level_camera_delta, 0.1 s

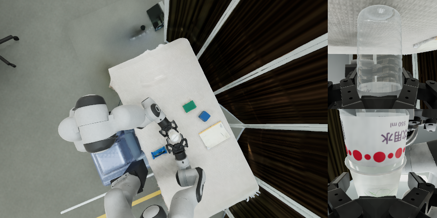R 65 958 -140, -32 -24 92, -95 0 -33, 85. L 67 1053 -139, 59 32 -74, 78 0 62, 56. Camera 1147, 0 100 5, 100 0 0

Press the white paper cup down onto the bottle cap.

R502499500500501501500 L498506503502500501490
